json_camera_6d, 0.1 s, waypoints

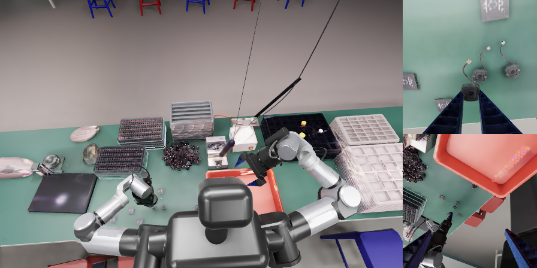R 195 195 1015, -48 52 71, 50 83 -27, 99. L -297 414 1236, 2 56 83, 100 1 -3, 22. Camera 1315, -2 -56 -83
{"right": {"position": [0.195, 0.195, 1.015], "rotation": [0.725, -0.229, 0.650, 0.499, 0.825, -0.266], "gripper": 0.099}, "left": {"position": [-0.297, 0.414, 1.236], "rotation": [0.027, -0.827, 0.562, 1.000, 0.014, -0.028], "gripper": 0.022}}

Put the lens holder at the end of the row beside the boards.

{"right": {"position": [0.195, 0.194, 1.015], "rotation": [0.724, -0.229, 0.651, 0.498, 0.826, -0.264], "gripper": 0.101}, "left": {"position": [-0.326, 0.426, 1.248], "rotation": [0.013, -0.827, 0.563, 1.000, 0.004, -0.018], "gripper": 0.006}}
